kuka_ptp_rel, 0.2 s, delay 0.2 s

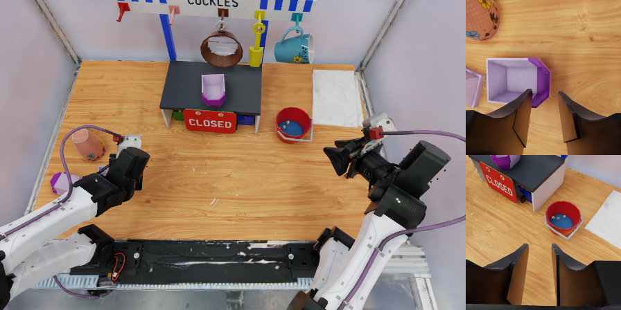R joints -39 37 46 -43 -66 -33, 218 -290 263, 83 51 -23, 52 -85 2, 29. L joints -33 56 25 -25 -36 -19, 222 267 61, 68 25 -69, 7 -96 -28, 35. Camera -112 -39 855, 46 -1 -89, 0 -100 2

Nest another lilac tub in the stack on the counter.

R: GRIP(29.7)
L: PTP_REL {A1 0.95, A2 0.83, A3 -0.72, A4 1.90, A5 0.60, A6 0.93}
L: GRIP(21.6)
